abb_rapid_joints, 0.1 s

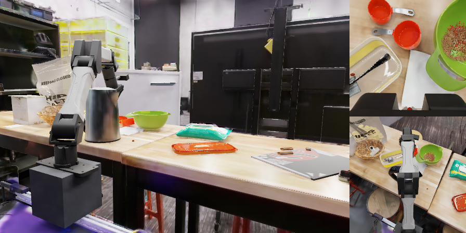R joints 27 130 129 -66 7 17, 444 213 122, 40 6 -91, 14 -99 0, 6. Camera -469 -600 252, 88 45 -14, 46 -89 2
MoveAbsJ [26.6,129.8,128.7,-65.9,7.4,17.3], vmax, fine, tool0;
g_MoveTo 6.3;

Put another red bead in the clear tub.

MoveAbsJ [30.7,134.3,131.8,-60.0,11.1,6.2], vmax, fine, tool0;
g_MoveTo 3.4;
